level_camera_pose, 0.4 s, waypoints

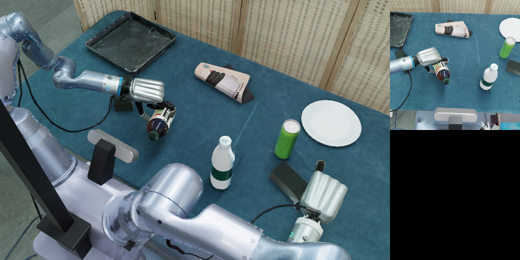R 286 840 460, -30 64 71, 50 -53 69, 98, tips -40 76 130, -44 161 132, -49 80 93, -60 80 76, -71 82 58. L -109 945 768, 28 85 -43, 95 -32 -1, 63, tips 19 79 132, 36 133 152, 41 67 105, 50 71 82, 65 73 70. Camera 1060, 0 80 60, 100 0 0
R571710365470564571550447569098t500500500i500500500m500500500r500500500l500500500 L473736442528585457595468499063t500500500i500500500m500500500r500500500l500500500

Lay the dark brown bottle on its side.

R555721372454541579571464560098 L483736441508598482593486466040t500499501
